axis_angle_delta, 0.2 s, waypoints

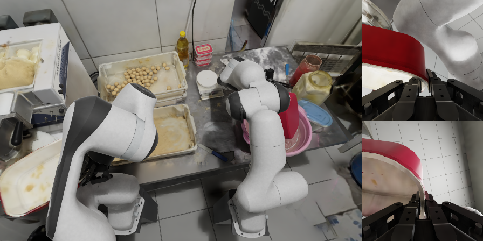R 423 -423 339, -85 -40 36, 28 25 93, 5. L -8 300 526, -48 59 -65, -65 -74 -19, 9. Camera -138 8 1116, 48 2 -88, 2 -100 -1

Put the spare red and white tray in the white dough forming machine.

right position: 0.7 0.7 2.4; rotation: 0.89 -0.45 0.10 10.3; gripper: 0.0
left position: -2.9 1.7 -0.7; rotation: -0.11 0.00 0.99 9.6; gripper: 0.0
